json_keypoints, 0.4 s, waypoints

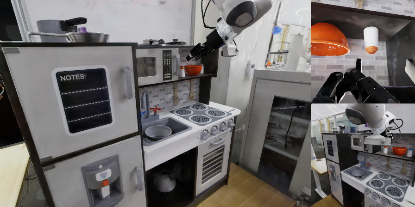R 716 -245 305, 80 18 -57, -21 98 2, 72. Camera 165 344 331, 80 -52 -31, -56 -83 -4
{"arm": {"points": [619.7, -266.7, 372.9, 725.8, -289.9, 304.1, 706.6, -199.8, 305.8]}}

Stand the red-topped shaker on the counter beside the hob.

{"arm": {"points": [673.8, -257.7, 332.8, 776.1, -274.1, 264.1, 765.8, -210.1, 264.0]}}
